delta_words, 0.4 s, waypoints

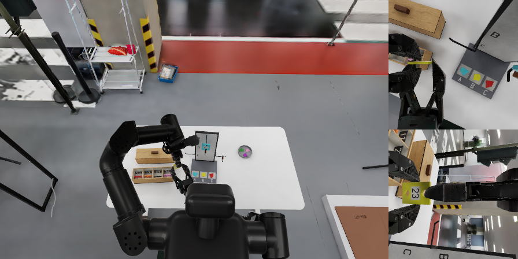R -98 1174 549, -38 11 92, 92 2 38, 44. L -95 1134 545, 0 100 0, 37 0 -93, 19. Camera 1324, 0 82 57, 100 0 0

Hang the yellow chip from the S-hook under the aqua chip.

R right 0 tipaway 0 close 44 L left 2 up 13 tipaway 0 open 1
